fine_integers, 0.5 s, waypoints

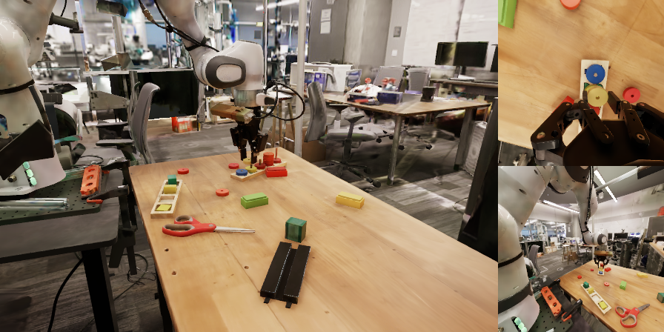R 587 38 55, 0 0 -100, -54 84 0, 36. Camera 329 -934 389, 24 91 -34, 97 -26 0
58672,3826,5528,-8833,30135,54,3584

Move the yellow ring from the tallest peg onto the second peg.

59474,3975,4601,-8854,30187,9,2420
